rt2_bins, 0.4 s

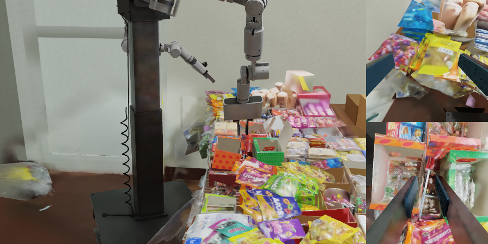R 339 -400 136, 19 33 -93, 95 -31 8, 26. L 506 431 162, 72 4 -70, 3 -100 -3, 94. Base. Camera -452 -2004 829, 29 89 -34, 95 -31 0

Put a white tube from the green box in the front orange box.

0 179 124 161 124 115 143 198 128 128 128 128 128 128 0 128 128 129
